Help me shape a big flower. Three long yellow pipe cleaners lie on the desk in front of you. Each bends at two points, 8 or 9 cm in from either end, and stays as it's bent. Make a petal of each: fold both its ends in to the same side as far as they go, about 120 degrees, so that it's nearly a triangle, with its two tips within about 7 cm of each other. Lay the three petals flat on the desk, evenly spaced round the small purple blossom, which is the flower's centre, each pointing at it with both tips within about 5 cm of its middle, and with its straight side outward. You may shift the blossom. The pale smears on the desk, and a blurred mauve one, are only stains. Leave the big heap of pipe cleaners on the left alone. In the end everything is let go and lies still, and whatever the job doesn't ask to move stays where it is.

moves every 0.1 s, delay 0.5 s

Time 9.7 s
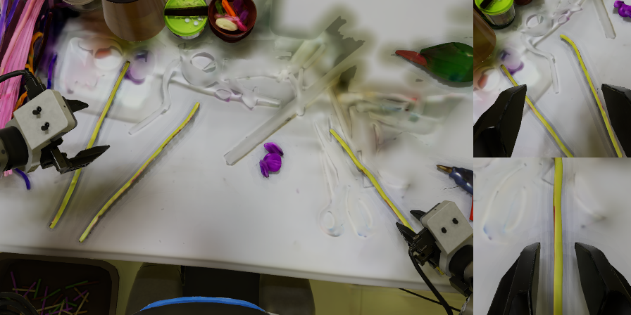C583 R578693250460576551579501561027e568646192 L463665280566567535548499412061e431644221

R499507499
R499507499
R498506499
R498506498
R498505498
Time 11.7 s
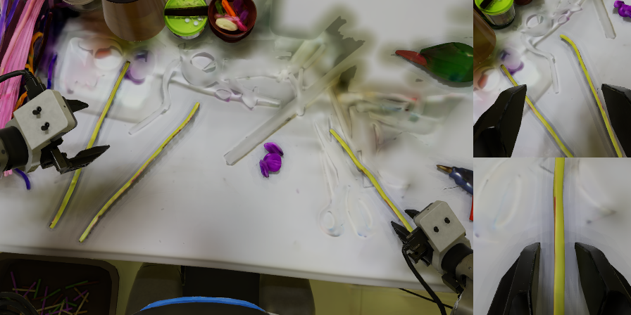C583 R578698251460576551579500562027e567648194 L463665280566567535548499412061e431644221

R500500500500500500473
R500500500500500500485
R500500501500500500494
R500500501500500500494
R500500500500500500495
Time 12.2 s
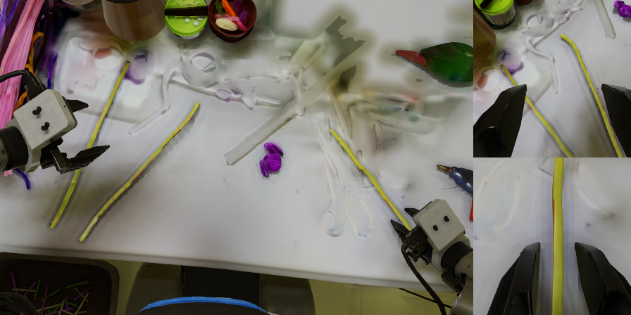C583 R578698251460576551579500562015e567648194 L463665280566567535548499412061e431644221

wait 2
L510506498499507501500
L519512495499514502500
R500485500 L531520492498524504500
R500470500 L538526489498529505500
R485458507501493500495 L537526489498528505500
R471454514502488501495 L531525488498524505500
R450468521501480501495 L522518491498518504500
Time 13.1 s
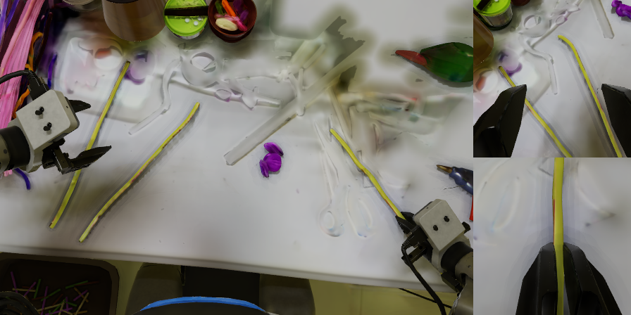C583 R578698251460576551579500562006e568647194 L466666280567567530542499409061e431644223

R438483523500475501495 L516513494499513503500e504497512
R430496523499472501495 L509507497499507502500e500495507
R430500521499471500495 L505504497499504500500
R431503519498471500495 L504501499
R431503519498471499495 L502499501
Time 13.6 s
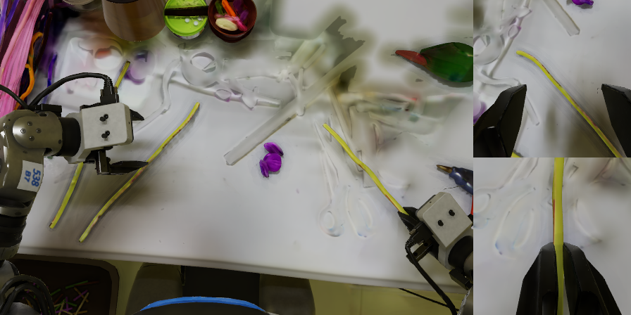C583 R571684254456576547572499570006e570646194 L480675276570572504507499400061e435646230

R433504517497471499495 L502499501
R435506516497472499495 L502499501
R443507512496476499495 L501499501
R452507510497479498495e482496545 Le497495501
R467505507498484498495e488493533 Le497494501
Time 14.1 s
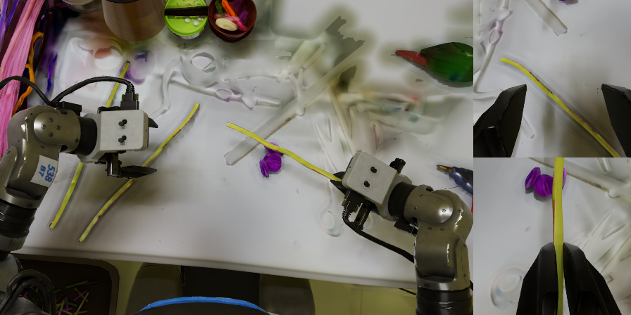C583 R544682266440575528540498591006e571648207 L481677274568573498500497400061e435645232

R475504504498488499495
R485502501499494501495
R491499500500496501495
R496497501
R496496501
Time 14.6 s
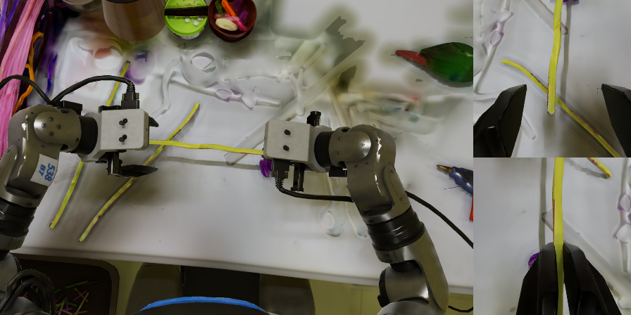C583 R518683275435576502503500600006e565650230 L481677275568573498500498400061e435644232

R496496502
R496495502
R497497501
R498498501
R498499501
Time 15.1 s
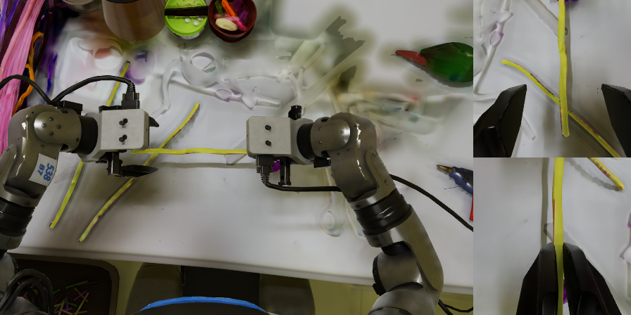C583 R515684274436576497499502600006e563649234 L482677274569573498500498400061e435644232

R499499500
hold
hold
hold
L501512499
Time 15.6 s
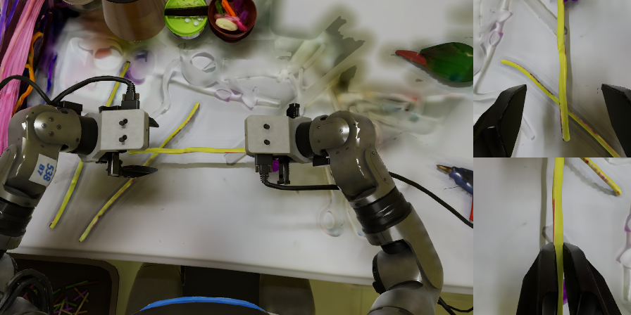C583 R514683275435576497497501600006e563649234 L482677274569573498500498400061e435644232

L501524497
L499529484
L496527471
L500514459
L505502457503501500500
L521496461
L535495467
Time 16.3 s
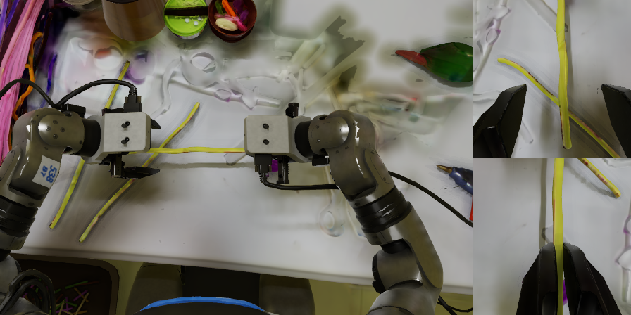C583 R514683275435576497497501600006e563649235 L482683273569572498501497400061e434645229

L543497480
L543501485
L534504494
L525507497
L514511499
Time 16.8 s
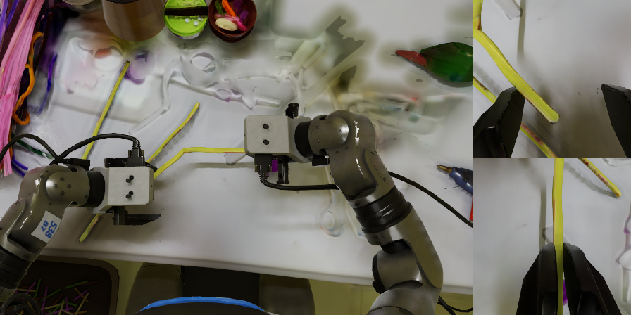C583 R514683275435576497497501600006e563649234 L486686256569573500501499400061e432646219

L509512499
R497500499 L506508498
R498500499 L504504498
L503501497
L503501497
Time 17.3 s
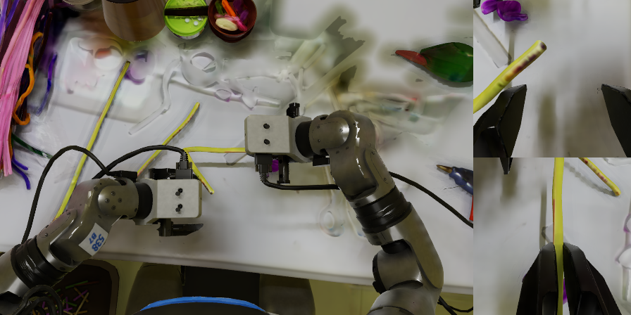C583 R515683275435576498498501600006e563649234 L499687255568573500501498400061e437652222

L503500497
L503500497
L502500497
L502500498
L502500498
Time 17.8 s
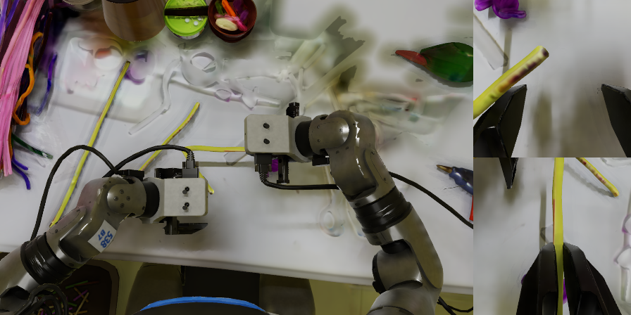C583 R514683275435576498498501600006e563649234 L500689255568573499500498400061e438653223

hold
hold
hold
hold
L502501502
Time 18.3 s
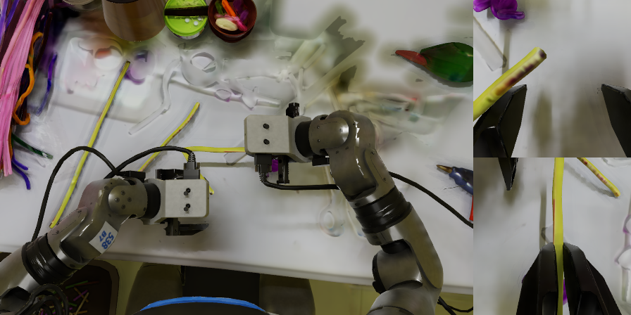C583 R514683275435576498497501600006e563649234 L500689254568573499500498400061e439653223

L505502503
L504502503
L502501503
L500500503
L500499503
L500499503
L500499503
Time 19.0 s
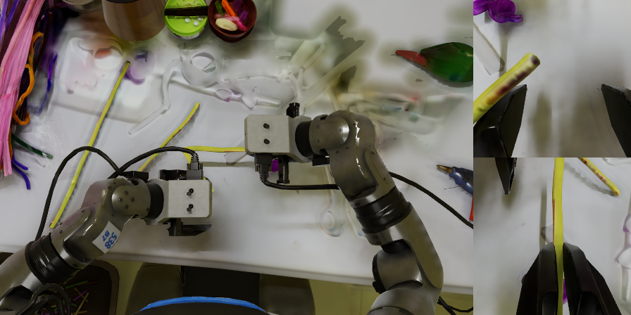C583 R515683275435576498498501600006e563649234 L501689254568573498500497400061e439653223

L500499502
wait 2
L490497496500500500460
L481494490500500500460
R501500502 L484477495500500500473
R502501502 L494462505500500499492
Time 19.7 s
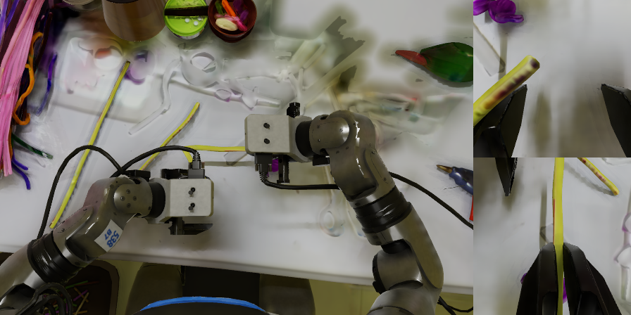C583 R514683275435576498498501600006e563649234 L502689255568573498500498400060e439653224

R502501502 L502466523
R502500501 L503482534497499501500
L505496542496499501500
R496499496 L505501547
R491499490497495503495 L503509541
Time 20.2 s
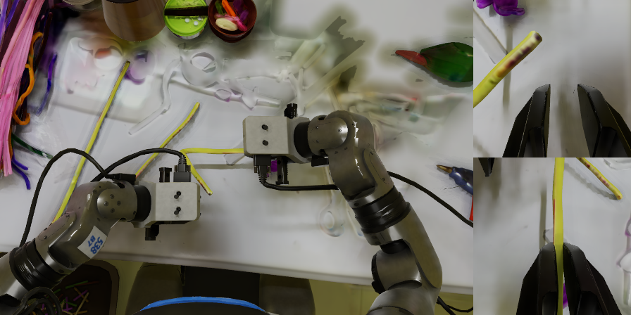C583 R514683274435575496496501600006e563649234 L497685255568573500500500400021e436651223

R486497486496492505495 L500516536504496501500
R482495482496489506494 L498519524505495501500
R481495481496489507493 L498516518505496501500
R481494481496489507493 L500507513505497500500
R481494482496489506493 L500502512505497500500
